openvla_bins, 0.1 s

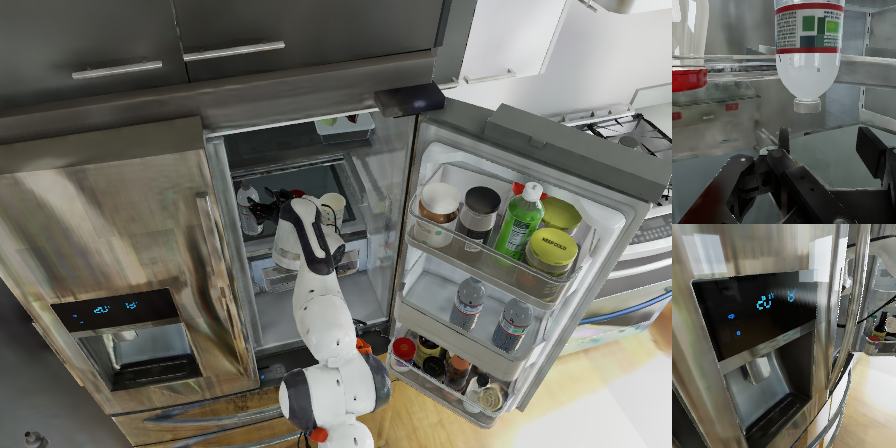R -222 -81 1490, -67 -48 57, -75 48 -47, 56. Camera 1235, 0 -69 -73

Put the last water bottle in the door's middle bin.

128 128 128 128 128 128 162
